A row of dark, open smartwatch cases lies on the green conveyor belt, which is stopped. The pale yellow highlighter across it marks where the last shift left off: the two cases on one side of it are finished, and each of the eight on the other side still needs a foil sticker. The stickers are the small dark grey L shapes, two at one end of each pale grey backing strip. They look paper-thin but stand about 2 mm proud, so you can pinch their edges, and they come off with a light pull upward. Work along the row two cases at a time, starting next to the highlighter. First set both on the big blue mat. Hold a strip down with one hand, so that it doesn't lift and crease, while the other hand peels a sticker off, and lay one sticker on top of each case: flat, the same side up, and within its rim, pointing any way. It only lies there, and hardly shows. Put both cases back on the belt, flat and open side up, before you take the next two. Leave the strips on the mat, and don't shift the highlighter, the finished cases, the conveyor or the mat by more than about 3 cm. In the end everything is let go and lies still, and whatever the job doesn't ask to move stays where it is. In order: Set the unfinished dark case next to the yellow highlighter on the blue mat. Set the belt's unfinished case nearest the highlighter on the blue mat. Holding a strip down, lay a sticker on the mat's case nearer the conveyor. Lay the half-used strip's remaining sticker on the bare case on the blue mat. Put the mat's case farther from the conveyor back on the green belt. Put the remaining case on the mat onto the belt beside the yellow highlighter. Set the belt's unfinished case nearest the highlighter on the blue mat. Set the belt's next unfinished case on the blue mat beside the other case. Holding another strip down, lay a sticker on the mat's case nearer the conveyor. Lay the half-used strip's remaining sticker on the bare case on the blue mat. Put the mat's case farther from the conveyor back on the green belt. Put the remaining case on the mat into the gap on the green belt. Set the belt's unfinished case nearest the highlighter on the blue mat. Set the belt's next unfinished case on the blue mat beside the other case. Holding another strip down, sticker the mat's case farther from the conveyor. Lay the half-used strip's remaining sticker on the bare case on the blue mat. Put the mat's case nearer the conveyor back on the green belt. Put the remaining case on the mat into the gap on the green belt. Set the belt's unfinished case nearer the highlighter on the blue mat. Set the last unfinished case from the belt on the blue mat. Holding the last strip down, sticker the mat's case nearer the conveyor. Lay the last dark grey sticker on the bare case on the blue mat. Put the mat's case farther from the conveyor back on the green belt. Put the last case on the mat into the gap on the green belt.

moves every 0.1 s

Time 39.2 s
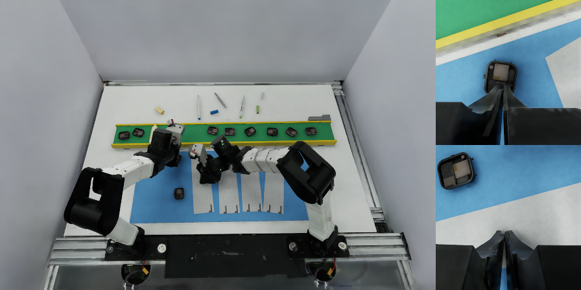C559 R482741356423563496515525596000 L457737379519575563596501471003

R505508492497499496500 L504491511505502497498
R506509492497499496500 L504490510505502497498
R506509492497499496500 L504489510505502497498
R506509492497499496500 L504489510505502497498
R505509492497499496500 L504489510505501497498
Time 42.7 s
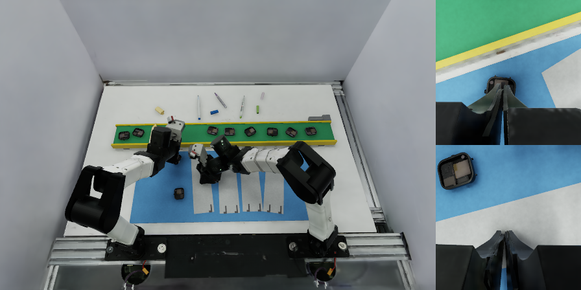C559 R482741356423563496515525596000 L459735383522570568595499469003

R506509492497499496500 L498514495497499501498
R506509492497499496500 L498512495497500501498
R506509492497499496500 L498509495
R506509492496499496500 L499506496
R506509492496499496500 L499505496
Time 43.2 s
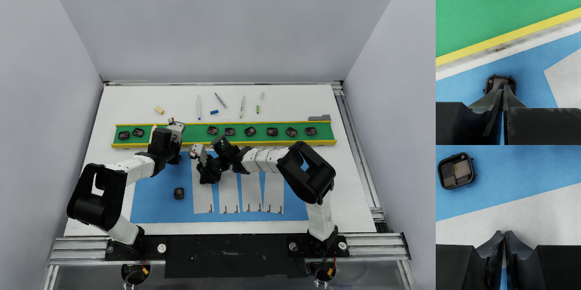C559 R482741356423563496515525596000 L459737383522572566595499470003

R506509492497499496500 L499503498
R506508492497499496500 L499502498
R506508492497499496500
R506509492497499496500
R506509492497499496500
R506509492496499496500
R506509492496499496500 L500500500500500500514
R506509492497499496500 L500500500500500500514
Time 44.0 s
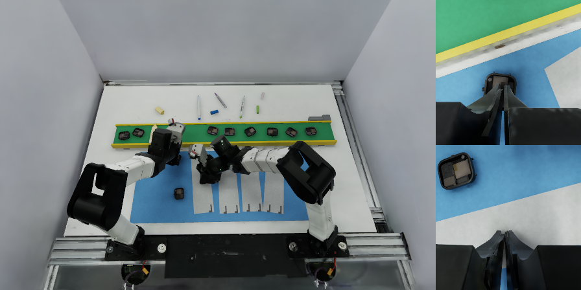C559 R482741356423563496515525596000 L458738382522572566595499470004

R506509492497499496500 L500500500500500500512
R506509492497499496500
R506509492497499496500
R506508492497499496500
R506509492497499496500
R506509492496499496500 L500496500
R506509492497499496500 L500491500
R506509492497499496500 L500479500
R506508492497499496500 L500466500
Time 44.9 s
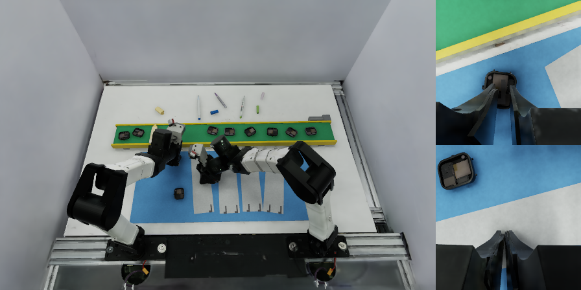C559 R482741356423563496515525596000 L458738381521573565595499470015

R506509492497499496500 L498460500
R506508492497499496500 L497457501503499499500
R506509492496499496500 L490469491502497500500
R506509492497499496500 L483482481499495500500
R506509492497499496500 L478489474499494500500
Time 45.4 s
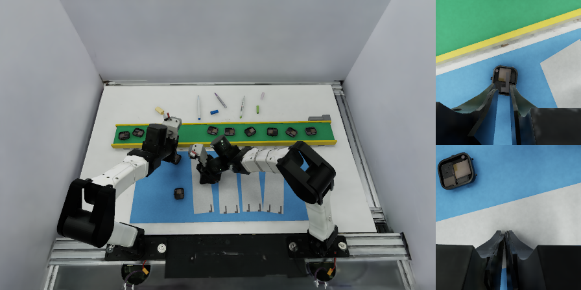C559 R482741356423563496515525596000 L456727380521570568596500471015

R506509492497499496500 L474497467498493500500
R506509492497499496500 L476503462497492500500
R506509492497499496500 L480505463497492500500
R506509492497499496500 L486505464497491500500
R506509492497499496500 L490505465497490500500
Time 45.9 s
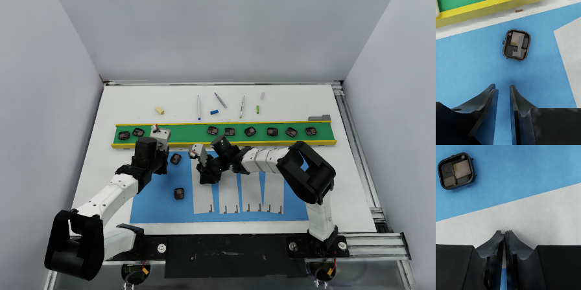C559 R482741356423563496515525596000 L449727368515570569598500479015

R506509492497499496500 L497505465497490500500
R506509492497499496500 L503506464498490500500
R506509492496499496500 L512506463497490500500
R506509492497499496500 L515506463497488500500
R506509492497499496500 L520505465497487500500
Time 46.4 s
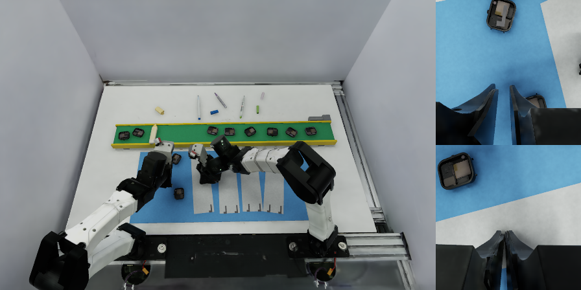C559 R482741356423563496515525596000 L455728355513570570599499483015

R506509492497499496500 L522505466497485501500
R506509492496499496500 L512505474498485501500
R506509492497499496500 L513502478499484502500
R506509492497499496500 L516497482500484501500
R506508492497499496500 L522494484501485501500
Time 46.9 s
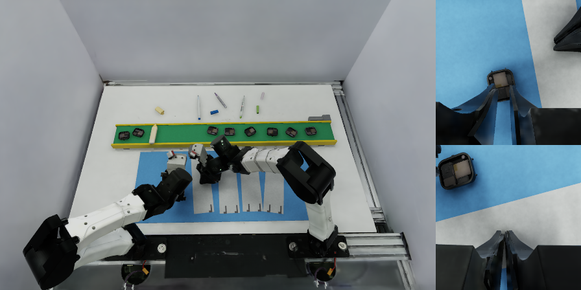C559 R482741356423563496515525596000 L466731344506574568599501490015

R506509492497499496500 L529490485503487499500
R506509492497499496500 L529489487504485499500
R506509492497499496500 L531490486504486499500
R506509492497499496500 L520490491503488500500
R506509492497499496500 L519490492504487500500
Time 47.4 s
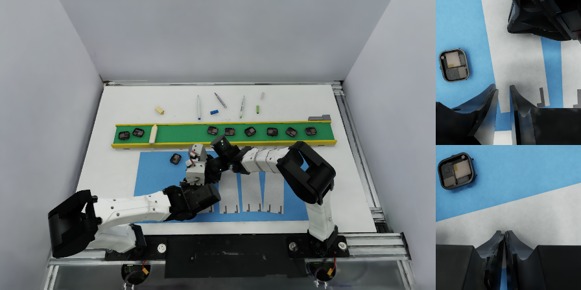C559 R482741356423563496515525596000 L480731337502574567600500496015

R506508492497499496500 L520491491504488500500
R506509492497499496500 L526492489504489501500
R506509492496499496500 L521493490504492501500
R506508492497499496500 L513496494504491501500
R506509492497499496500 L508499497504492502500
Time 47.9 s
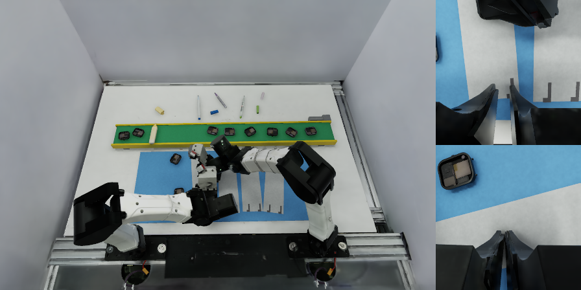C559 R482741356423563496515525596000 L491732333498574567600499504015

R506509492497499496500 L507501497504493503500
R506509492497499496500 L507499498504495502500
R506508492496499496500 L503498500505496502500
R506508492497499496500 L499497503505497501500
R506509492497499496500 L498499504505498502500
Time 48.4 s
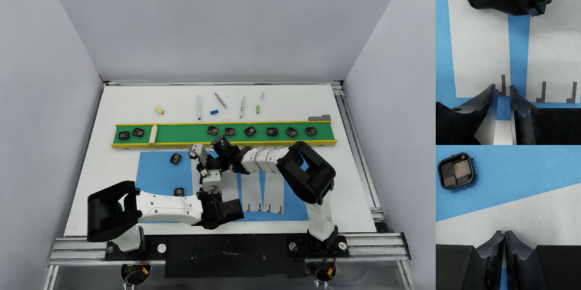C559 R482741356423563496515525596000 L493736331495574567600500508015

R506509492497499496500 L498500504505498502500
R506509492496499496500 L497502503505498502500
R506509492496499496500 L496503503504498503500
R506508492497499496500 L495502503504499503500
R506509492497499496500 L493501503504499503500
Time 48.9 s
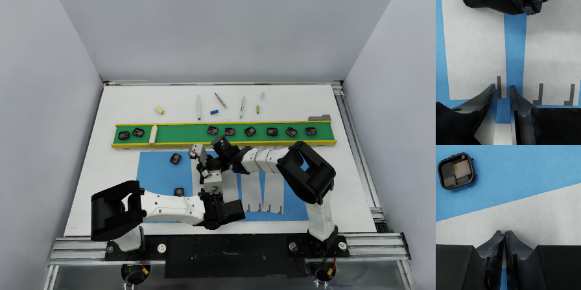C559 R482741356423563496515525596000 L495737331495574567600499508015

R506508492497499496500 L493500502504499503500
R506509492497499496500 L492499502504499504500
R506509492497499496500 L493498503504499504500
R506509492496499496500 L492498502504499504500
R506509492497499496500 L492498502504499504500
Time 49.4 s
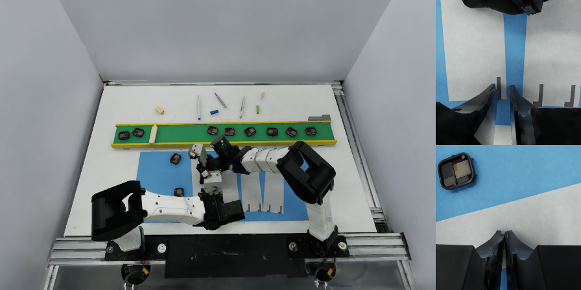C559 R482741356423563496515525596000 L495738332496574568600498508015

R506509492497499496500 L493498502504499503500
R506509492497499496500 L493499501503499503500
R506509492497499496500 L493500501501499503500
R506509492497499496500 L494500500
R506509492497499496500 L496500500
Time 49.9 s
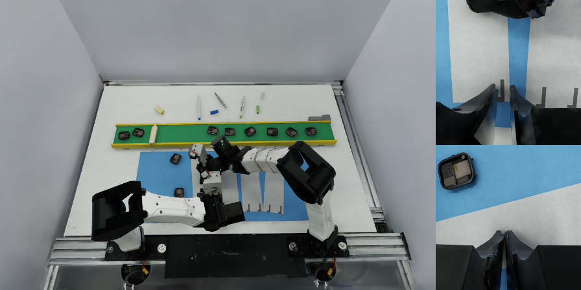C559 R482741356423563496515525596000 L494737332494571570600500509015

R506509492497499496500
R506509492497500496500
R506509492497499496500
R506508492497499496500
R506509492496499496500
R506508492497499496500 L502502499
R506509492497499496500 L502505499
R506509492497500496500 L501508499
R506508492496499496500 L500510500
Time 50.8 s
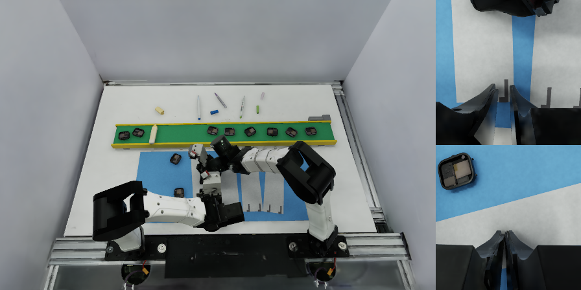C559 R482741356423563496515525596000 L492738332492571570600503509015

R506509492497499496500 L501509500
R506508492497499496500 L504508500
R506509492497499496500 L506508500
R506509492496499496500 L505506500
R506509492496499496500 L505505501
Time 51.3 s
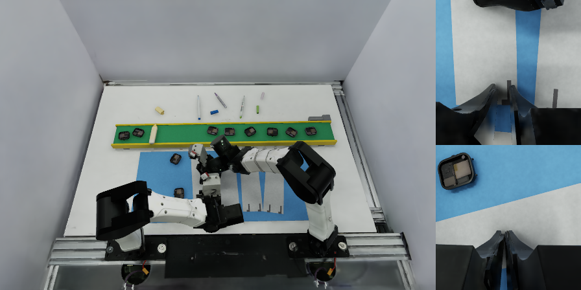C559 R482741356423563496515525596000 L491741332491571570600504509015

R506509492497500496500 L505503501
R506509492497500496500 L505503500
R506509492497499496500 L505503500
R506509492496499496500 L505503500
R506509492496499496500 L505502501
R506508492497499496500 L505502500
R506509492497500496500 L505502500
R506509492496499496500 L505502500
R506509492496499496500 L505502500
R506508492497499496500 L505502500
R506509492497499496500 L505502500
R506508492497499496500 L502498500
R506509492496500496500 L500494499
R506509492497499496500 L500485499
R506509492497499496500 L500476499
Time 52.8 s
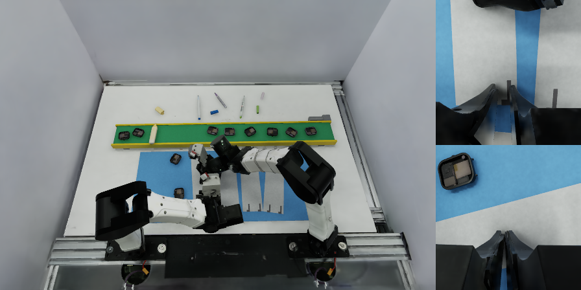C559 R482741356423563496515525596000 L492741332492571570600503509015

R506509492497500496500 L502475500
R506509492497500496500 L504476500500499498500
R506509492496500496500 L506482501500498499500
R506509492496500496500 L506487501499497500500
R506509492496499496500 L504493500
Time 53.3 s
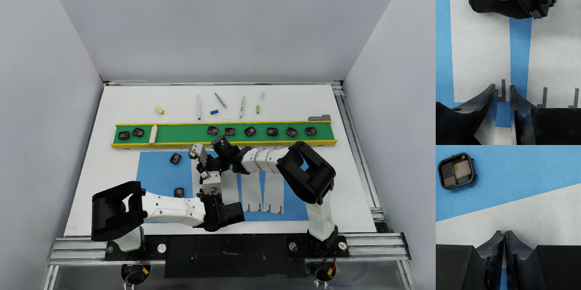C559 R482741356423563496515525596000 L493737332493571570600500510015

R506508492497499496500 L502498500
R506509492497499496500 L499501499
R506509492496500496500 L500500499
R506509492496500496500 L500499499
R506509492497500496500 L500498499
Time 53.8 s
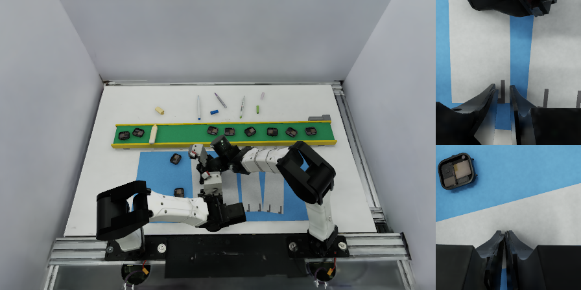C559 R482741356423563496515525596000 L493739332491571570599502511015

R506509492497499496500 L500497500
R506509492497499496500 L500496499
R506509492496500496500 L500496499
R506509492496500496500 L499496499
R506509492497499496500 L500496500
R506509492497499496500 L500496500
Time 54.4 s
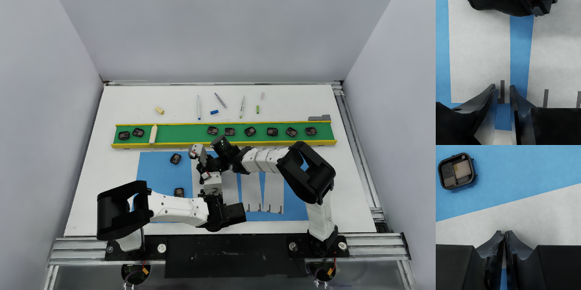C559 R482741356423563496515525596000 L493739332491571570599502511015

R506509493496500496500 L501496500
R506508492496500496500 L501496500
R506509492497500496500 L501497500
R506509492497499496500 L501498500
R506509492497499496500
